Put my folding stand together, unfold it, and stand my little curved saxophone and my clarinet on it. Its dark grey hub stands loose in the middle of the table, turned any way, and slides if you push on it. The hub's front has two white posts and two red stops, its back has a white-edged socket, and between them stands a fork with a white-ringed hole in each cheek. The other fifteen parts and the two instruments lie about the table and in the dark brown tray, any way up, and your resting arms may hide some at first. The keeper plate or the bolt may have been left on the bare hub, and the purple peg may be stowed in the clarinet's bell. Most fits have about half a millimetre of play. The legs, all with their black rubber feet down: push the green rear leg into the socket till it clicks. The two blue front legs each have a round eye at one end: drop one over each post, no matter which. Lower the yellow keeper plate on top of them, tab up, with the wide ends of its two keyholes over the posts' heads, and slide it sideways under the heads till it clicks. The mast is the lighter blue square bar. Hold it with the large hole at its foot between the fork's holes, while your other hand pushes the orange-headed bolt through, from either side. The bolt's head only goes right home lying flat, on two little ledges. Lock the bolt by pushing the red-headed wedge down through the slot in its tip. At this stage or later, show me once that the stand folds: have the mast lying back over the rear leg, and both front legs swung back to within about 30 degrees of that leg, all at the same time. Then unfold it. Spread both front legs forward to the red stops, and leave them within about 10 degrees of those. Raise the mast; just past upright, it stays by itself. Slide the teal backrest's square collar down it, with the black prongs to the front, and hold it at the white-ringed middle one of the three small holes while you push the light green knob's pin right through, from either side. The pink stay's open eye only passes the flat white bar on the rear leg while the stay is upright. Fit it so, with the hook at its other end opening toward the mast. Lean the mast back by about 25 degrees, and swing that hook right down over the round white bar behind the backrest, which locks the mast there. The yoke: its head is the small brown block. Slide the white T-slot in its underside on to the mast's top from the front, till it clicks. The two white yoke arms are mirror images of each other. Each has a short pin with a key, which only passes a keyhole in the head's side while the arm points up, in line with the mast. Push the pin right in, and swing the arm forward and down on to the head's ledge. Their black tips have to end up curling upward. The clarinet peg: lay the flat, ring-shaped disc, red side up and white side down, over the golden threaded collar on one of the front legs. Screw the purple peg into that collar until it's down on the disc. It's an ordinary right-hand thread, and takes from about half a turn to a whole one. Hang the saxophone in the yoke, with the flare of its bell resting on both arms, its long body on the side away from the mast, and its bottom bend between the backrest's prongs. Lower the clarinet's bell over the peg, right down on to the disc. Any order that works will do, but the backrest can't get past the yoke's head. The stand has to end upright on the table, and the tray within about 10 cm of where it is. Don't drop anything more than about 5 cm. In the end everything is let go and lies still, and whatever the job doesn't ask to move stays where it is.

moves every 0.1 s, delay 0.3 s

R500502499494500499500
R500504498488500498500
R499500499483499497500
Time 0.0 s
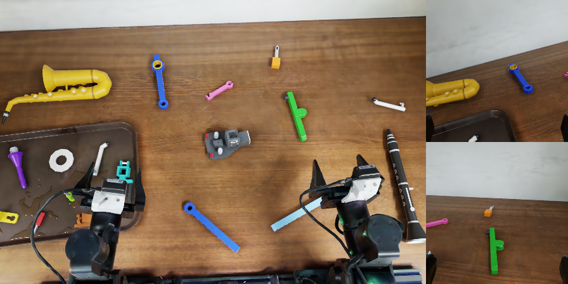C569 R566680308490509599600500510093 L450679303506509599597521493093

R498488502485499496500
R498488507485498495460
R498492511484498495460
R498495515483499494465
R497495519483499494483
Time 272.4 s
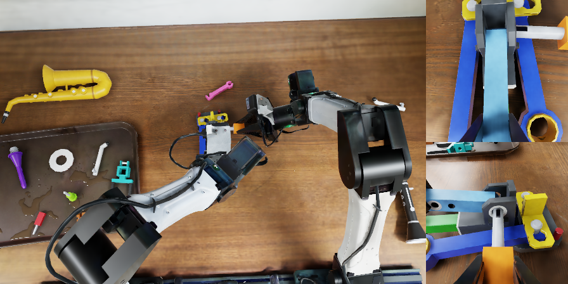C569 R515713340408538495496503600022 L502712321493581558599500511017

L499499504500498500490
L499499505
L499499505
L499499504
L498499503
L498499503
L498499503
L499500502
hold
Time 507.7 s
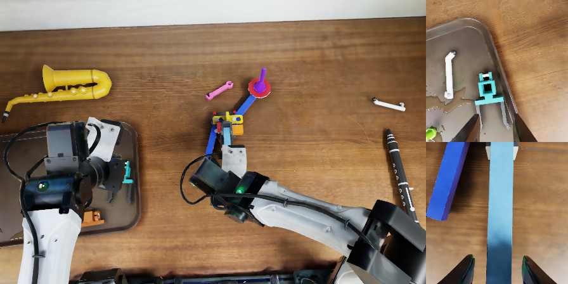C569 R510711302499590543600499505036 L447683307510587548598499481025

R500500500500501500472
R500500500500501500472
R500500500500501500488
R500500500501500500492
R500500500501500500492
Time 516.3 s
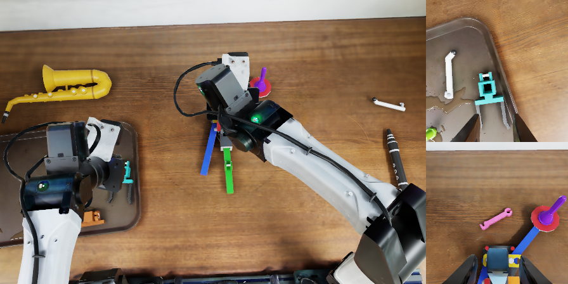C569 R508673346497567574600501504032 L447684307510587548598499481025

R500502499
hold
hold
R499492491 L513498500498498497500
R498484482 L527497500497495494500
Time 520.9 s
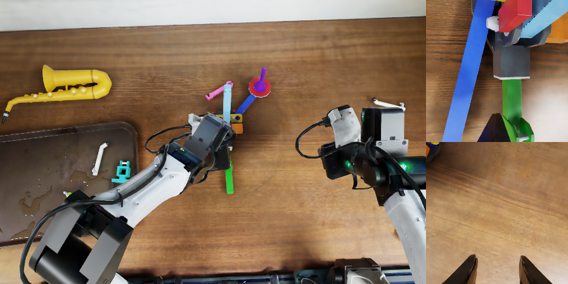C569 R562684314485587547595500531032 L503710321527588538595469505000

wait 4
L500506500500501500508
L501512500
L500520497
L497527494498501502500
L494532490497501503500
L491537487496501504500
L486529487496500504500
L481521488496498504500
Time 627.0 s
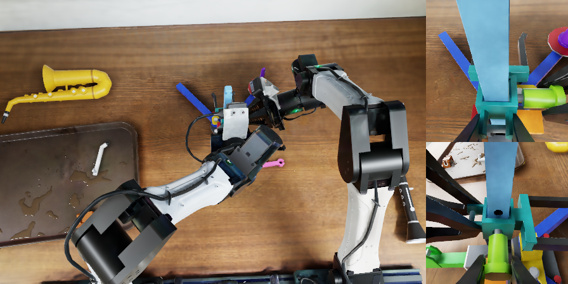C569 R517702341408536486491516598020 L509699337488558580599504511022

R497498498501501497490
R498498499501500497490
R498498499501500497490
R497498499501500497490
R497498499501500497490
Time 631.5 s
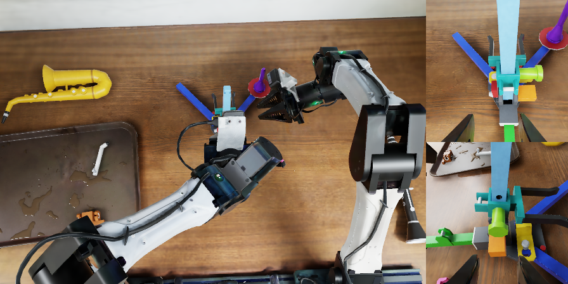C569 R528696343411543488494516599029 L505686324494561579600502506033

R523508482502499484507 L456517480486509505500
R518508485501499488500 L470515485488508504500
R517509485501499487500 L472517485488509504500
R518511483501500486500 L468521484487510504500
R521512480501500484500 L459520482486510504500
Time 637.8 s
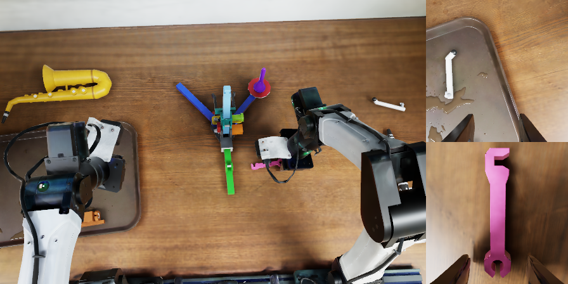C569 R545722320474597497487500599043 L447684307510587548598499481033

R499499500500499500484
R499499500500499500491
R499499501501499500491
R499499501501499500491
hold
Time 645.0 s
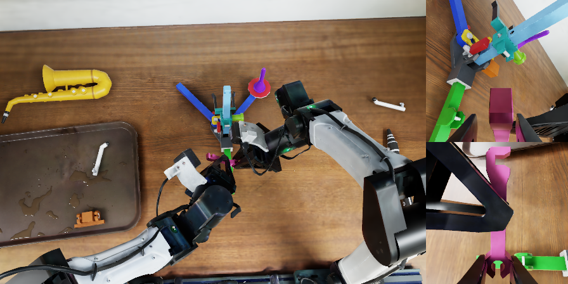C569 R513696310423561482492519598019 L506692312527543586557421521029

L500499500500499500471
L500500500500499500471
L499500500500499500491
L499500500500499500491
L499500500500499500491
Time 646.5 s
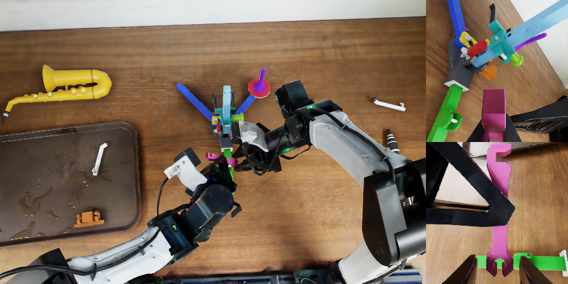C569 R513696310423561482492519598032 L505691313526542587557421521010

L501501499
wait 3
R510493503 L501499500501501507491
R521486505 L502497500502502514491
R528477511 L503493503504503520491
R530470518506499501500 L501491505505502524491
R527465522509498502500 L502492505505502523491
R526464522509498502500 L503493505506503521491
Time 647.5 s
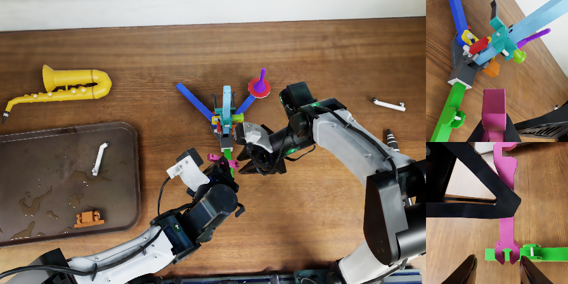C569 R517695309424562479493525597033 L506691312524545586563425522010

R525467522509497502500 L502494504505502519491
R525471524509497502500 L502497503505502520491
R526475527509497502500 L503497504505502520491
R526479528508498502500 L502497504505502519491
R523487535509498502500 L502498504504503520491
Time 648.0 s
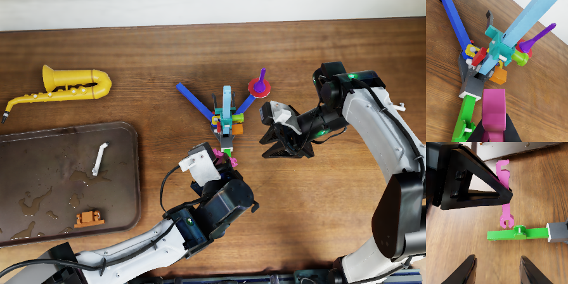C569 R528680314423561482494522597033 L507690314514547587580443518010

R520493542511498503500 L502499503504503520491
R516499541509498503500 L502500503504502519491
R505512536508498503500 L502501503504502519491
R493523533508499504500 L502501503504502520491
R487527530506499504500 L502501503504502519491
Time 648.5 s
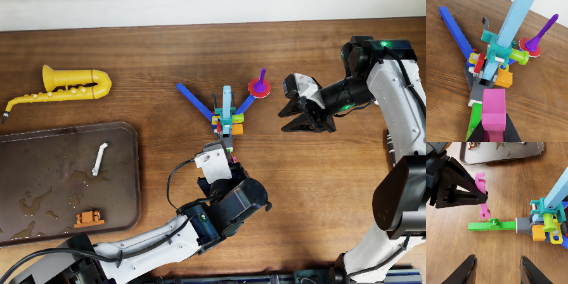C569 R537671326421560488493511599033 L509691315507547588592462513010

R481532521501500504500 L501502502504502519491
R475538514498500504500 L500502502504502519491
R473540508495500504500 L500503502504502519491
R473542504492501504500 L499504502503502515491
R474541502491501503500 L499505501503501512491
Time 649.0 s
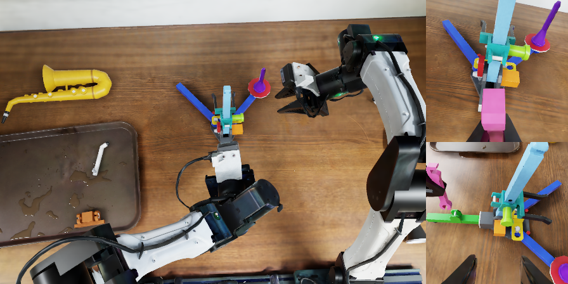C569 R535679340420560497492494599033 L510693316499546589598482510010

R476538499490502502500 L499504501503501508491
R481530498490502502500 L500503501503501506491
R483525496491501502500 L499506500502500505491
R484522496492501502500 L498511499501500504491
R484521495492501501500 L498512498501500504491
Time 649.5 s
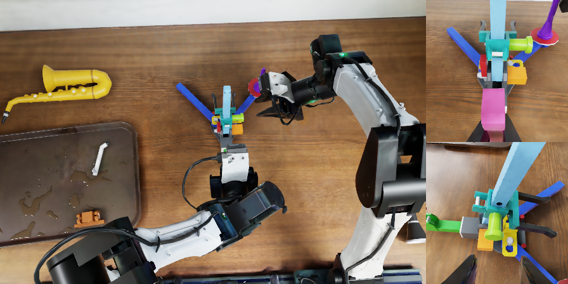C569 R525691343419558498492492599033 L511696316495544590600496508010

R488518495492501501500 L497509498501500503491
R490517495492500501500 L495507497500500504491
R491518496493500501500 L494505497500500504491
R489519496494500501500 L494505497500500504491
R489519495494500501500 L494505497500500504491
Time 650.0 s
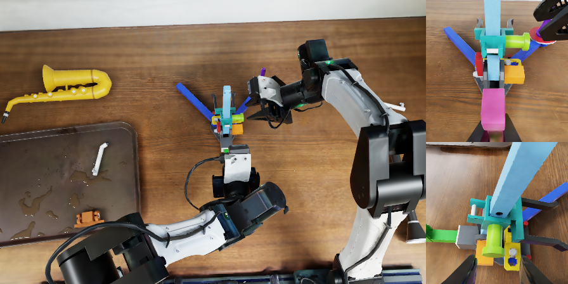C569 R521695343418558498493493600033 L512698317495543590600496508010

R489519495493500500500 L494505497500500504491
R491517495493500500500 L494505497500500504491
R493516496493500500500 L495504497
R496516496494500500500 L497503498
R497516497494500500500
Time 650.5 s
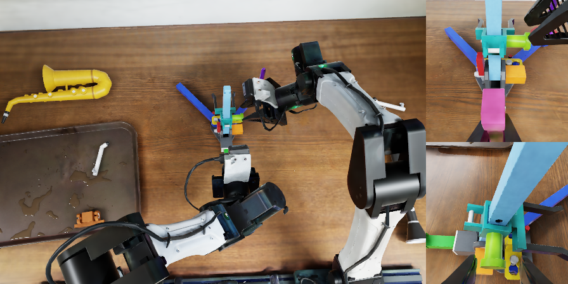C569 R518696342418557498493494600033 L511699317494542590600498508010

R497515497495500500500
R497515497495500500500
R498511497496500500500
R498506497
R499502499
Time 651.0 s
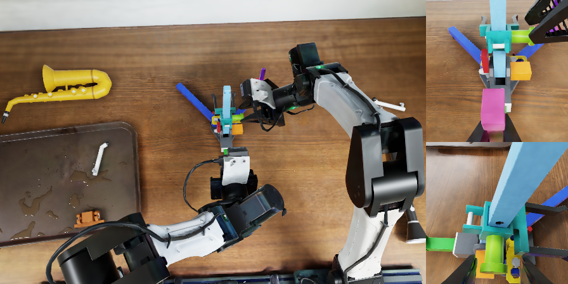C569 R517698342418558497493496600033 L510699316493542590600500508010

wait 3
L502501500
L503502501
L503503501
L503502502500500500491
L503502502
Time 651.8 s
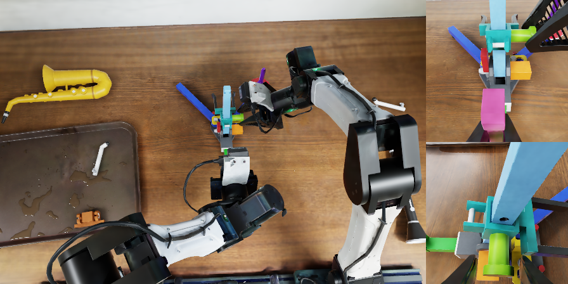C569 R516701341418557495493499600033 L510700316493542590600501507010

L503502502500500501491
L503504501
L503502502499501501491
L503500502
L503498502
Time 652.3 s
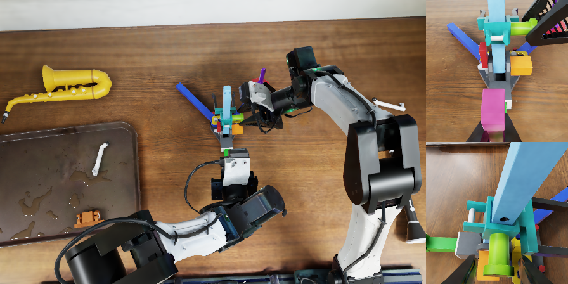C569 R516701341418557495493499600033 L510702316492543590600502507010

L503498503
L503499503
L503498502
L503498502
L503498502
L503498502
L504498501
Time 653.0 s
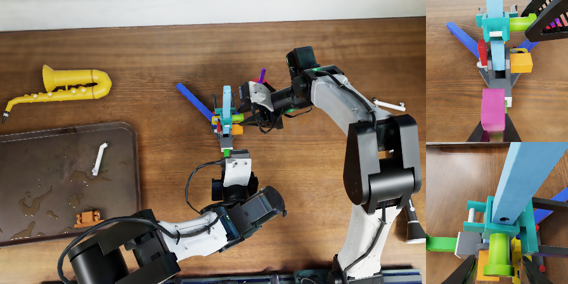C569 R516701341418557495493499600033 L511703316492543590600503507010

L503498501
L502498501
hold
hold
L500502500
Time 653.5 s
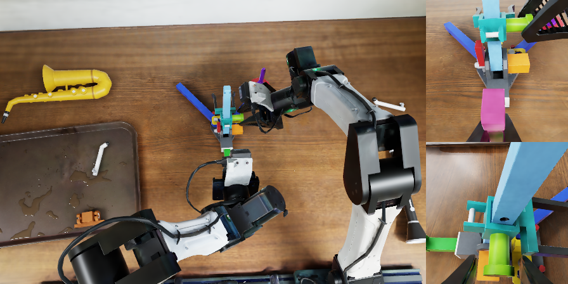C569 R516701341418557495493499600033 L511703316493543590600503506010

L499505500
L498507500501500499491
L497508500501500498491
L494510499
L492513498500499500491
L492513498
L491513498
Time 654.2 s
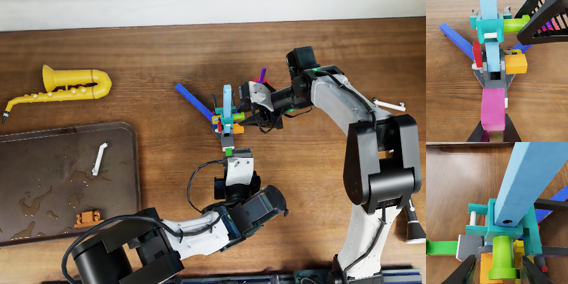C569 R516701341418557495493499600033 L512703317494542591600501506010

L491513497
L491513497
L491513497
L491513497
L491512497498500502491
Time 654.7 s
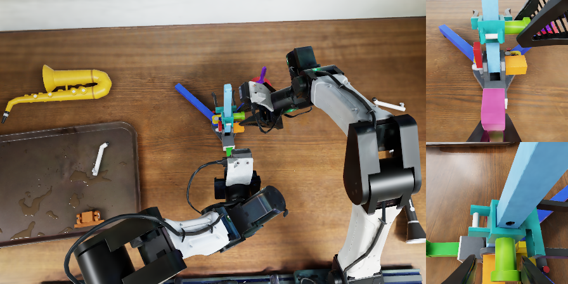C569 R516701341418557495493499600033 L513703317494540591600499507010

L491512497498500502491
L492512497498500503491
L492512497497500503491
L492512497497500503491
L492512497497500503491
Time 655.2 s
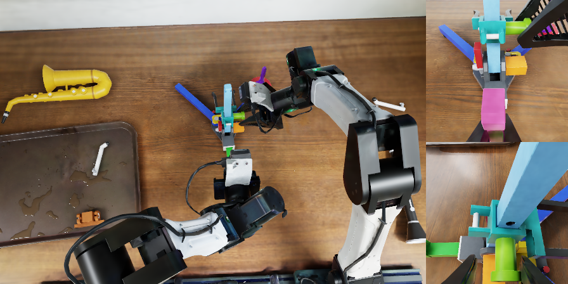C569 R516701341418557495493499600033 L512703317495540592600498507010

L492512497497500503491
L494507498
L496501499
L496501499
L496501499
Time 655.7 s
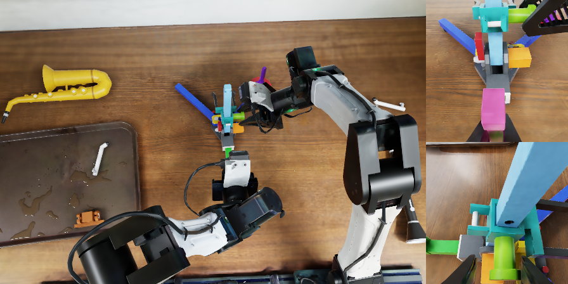C569 R516701341418557495493499600033 L511706317495542591600500506010

L497500499
L497500499
L497500499
L498500500
hold
hold
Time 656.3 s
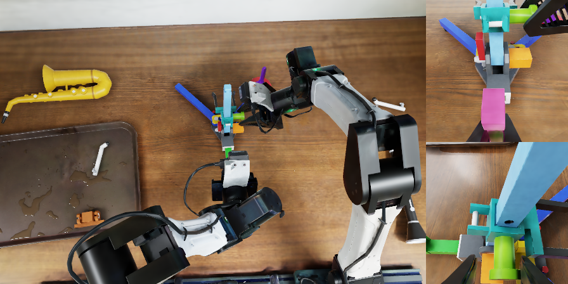C569 R516701341418557495493499600033 L511706316494542591600499506010

hold
R502500499499499500495 L499500500500500501509
R504500497498499501495
R502499493500499501495 L500501504503500500500
R500497489501499501495 L500501508505500500500
R500496489501499501495 L499502508504500501500
R502492491 L499503509504500503500
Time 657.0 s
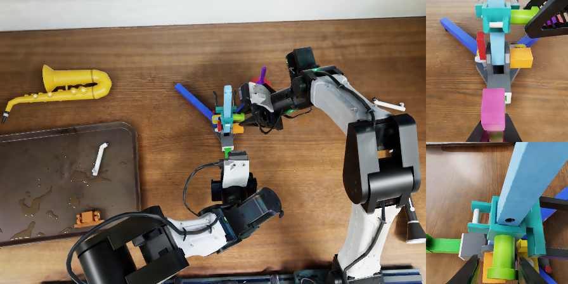C569 R516701341418557494493500600028 L511706316495542591600499506010

R501487494505500501500 L499503511504499502500
R501486494506500501500 L499504512504499502500
R500483496506500501500 L499504510503499502500
R500483499505500501500 L499505510503499503500
R499483501505500501500 L499507510504499503500
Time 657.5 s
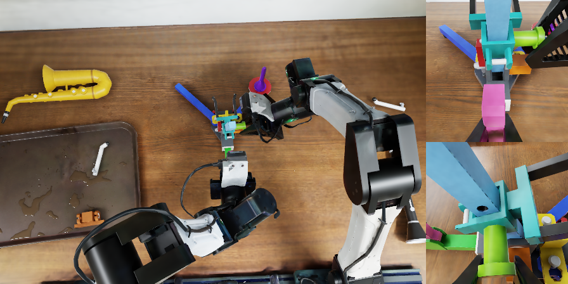C569 R517706335418557491492505600023 L511705318496536593600498505011

R499482502506499501500 L499507510504499502500
R499482503506500501500 L499507508502500503500
R499482503506500501500 L499506505
R499482503505500501500 L500506503
R499485503505500501500 L500505502
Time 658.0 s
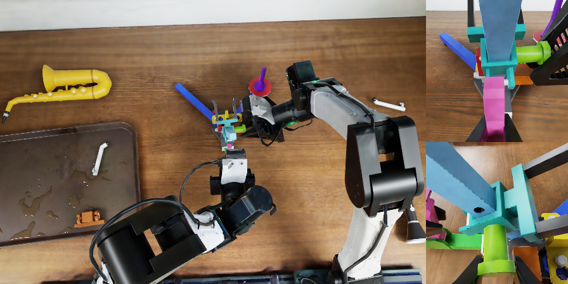C569 R517706334418557491492505600023 L510706321495531595600497506011

R500491502 L500505502
R500495501 L500505502
L500505502
L500505501
L500505501
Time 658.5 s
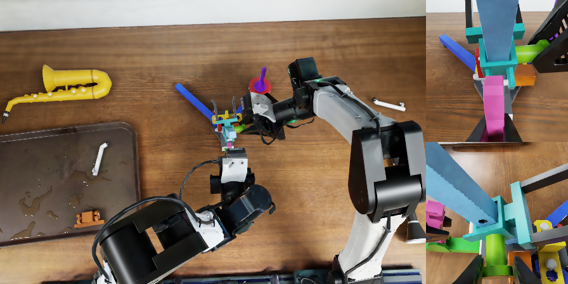C569 R517702335418557493492500600023 L510706322495530595600499506011

L500504501
L500504501
L500504501
L500503501
L500503501
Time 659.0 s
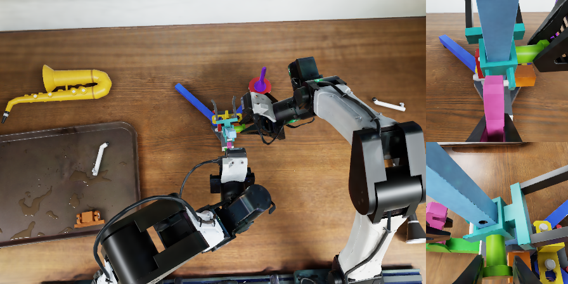C569 R517701335418557494492500600023 L510706322495530595600498506011

L500503501
L500503501
L500504501
L500503501
L500503501
L500503500
L501503500
R499500501 L501503500
R498499502 L500503501
R498499502 L501503500
R499499502 L501503500
R499499502 L501503500
R499499502 L500503500
R499499502 L501503500
R499499502 L500503500
R499499502 L501503500
R499499502 L500503500
R499499502 L500503500
L501503500
L501503500
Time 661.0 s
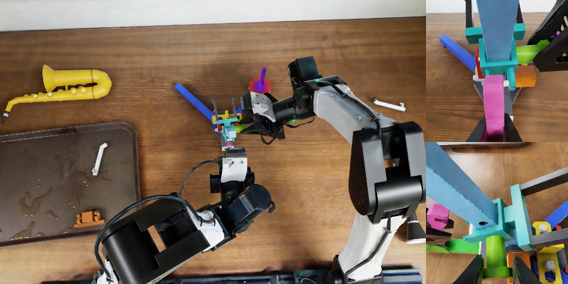C569 R517701335418557494492500600023 L510706322495530595600498506011

L501503500
R500502500 L501503500
R500502500 L501503500499500501490
L501503500
L501503500499500501491
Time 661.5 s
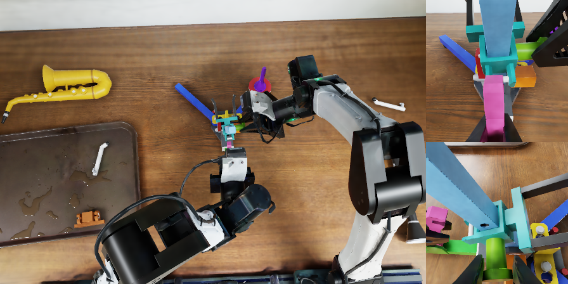C569 R517701335418557494492499600023 L510706322495530595600498506011

R500502500 L501503500499500501491
R500502500 L501503500499500501491
R500502500 L501503500
R500502500 L501503500
R500502500 L501503500
R500502499 L501503500
R501502499 L501503500
R501502499 L501503500
R500502499 L501503500
R500502499 L501503500
R501502499 L501503500
R501502499 L501503500
R500502499 L501503500
R500502499 L501503500
R500502499 L501503500
L501503502500500500507
L502503503501500500500
L502504505502500500500
L501506506
L501506504
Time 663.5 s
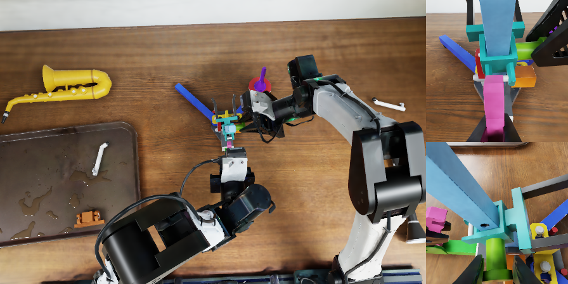C569 R517701336418557494492499600023 L510706322495529595600498506010

L502504503
L502503502
L502503502
L502503501
L502503501
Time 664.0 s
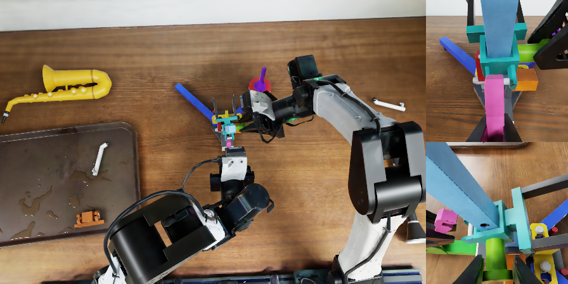C569 R517701336418557494492499600023 L510707324494527596600498507010

L502503501
L502503501
L502503501
L502503501
L502503501
L502503501
L502503501
R500501499500499500500 L502502501
R500501499 L502503501
L502503501
L502502501
L502502501
L502503501
L502503501
L502503501
L502503501
L502502501
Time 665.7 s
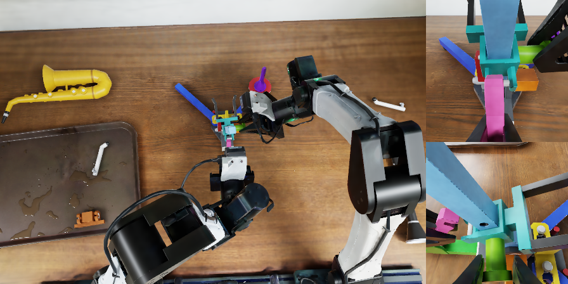C569 R516701335418557494492499600023 L510707324494527596600498507010

L502502501
L502502501
L502502501
L502502501
L502502501
L503503502500502502500
L504503502500503504500
L503505503499503505500
L503505503499503504500
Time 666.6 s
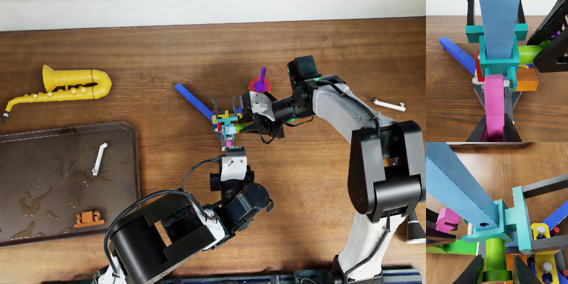C569 R516701335418556494491499600023 L510707324494527596600498507010

L503504503499502502500
L502504502499502502500
L502503502
L502503502
L502504501
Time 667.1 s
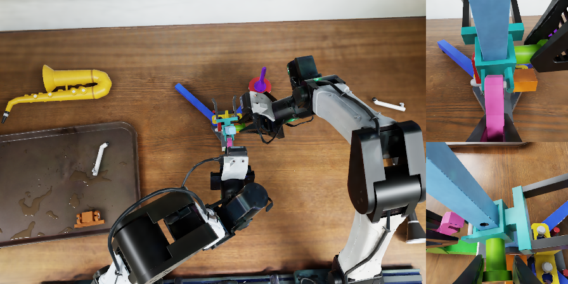C569 R516701335418556494491499600023 L510707325495526596600501505010

L502504501
L502504501
L502503501
L502503501
L502503501
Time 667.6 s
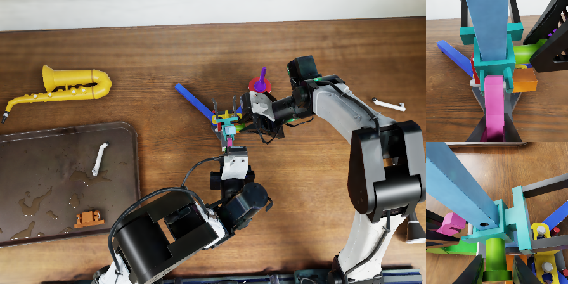C569 R516701335418556494491499600023 L510708325495526596600501505010

L502503501
L502503501
L502503501
L502505502
L502506503
L502507504
L501508505
L501509505
L501509505
L501508504
